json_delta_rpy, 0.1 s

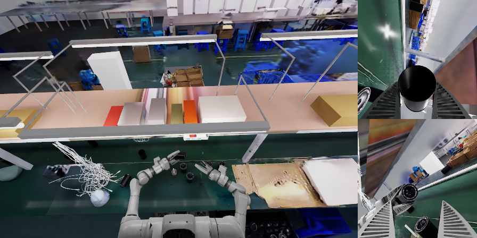R 449 -159 204, 65 75 -5, 55 -52 -65, 97. L 531 6 203, 54 -84 -4, 26 12 96, 73. Camera -46 -21 1320, 66 1 -75, -2 -100 -3

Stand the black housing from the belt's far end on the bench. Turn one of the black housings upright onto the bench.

{"right": {"position": {"x": 3.0, "y": 14.0, "z": 1.8}, "rotation": {"roll": 2.9, "pitch": -0.7, "yaw": 0.4}, "grip": 0.83}, "left": {"position": {"x": -4.1, "y": -8.7, "z": 2.6}, "rotation": {"roll": -2.9, "pitch": 2.0, "yaw": 1.1}, "grip": 0.27}}
